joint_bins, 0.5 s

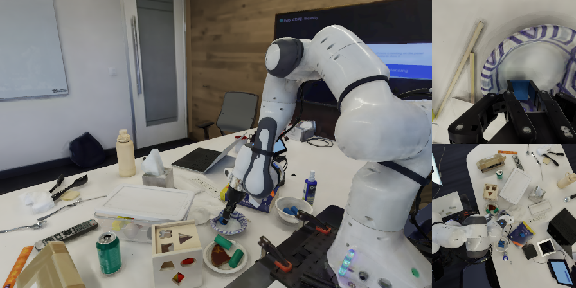R joints -23 54 4 -128 -36 194 -12, 491 -56 25, 20 13 -97, -44 90 3, 29. Camera -98 565 661, 69 -64 -34, -67 -74 2

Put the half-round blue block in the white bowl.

74 93 156 104 94 97 112 0
